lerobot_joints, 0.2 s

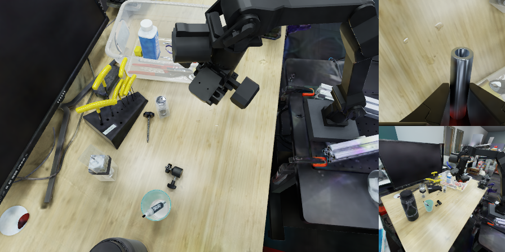R joints 12 117 119 -87 11 -47, 402 48 218, 13 -17 -98, 84 -51 20, 8. Camera 429 404 701, 3 -45 -89, -100 -7 0
{"j1.pos": 11.7, "j2.pos": 116.6, "j3.pos": 118.9, "j4.pos": -86.7, "j5.pos": 11.2, "j6.pos": -47.3, "grip.pos": 10}

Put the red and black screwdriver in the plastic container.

{"j1.pos": 6.2, "j2.pos": 112.6, "j3.pos": 123.7, "j4.pos": -85.6, "j5.pos": 8.2, "j6.pos": -49.1, "grip.pos": 0}
